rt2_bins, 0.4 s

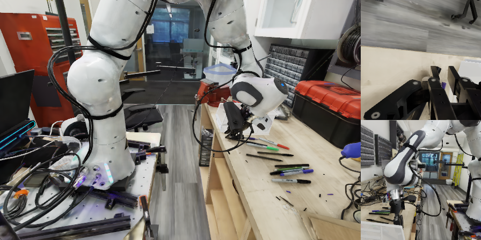R 469 232 28, -27 47 -84, -9 86 51, 20. Camera 209 -485 469, 3 89 -45, 100 -2 2

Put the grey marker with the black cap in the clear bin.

0 146 98 147 114 120 123 199
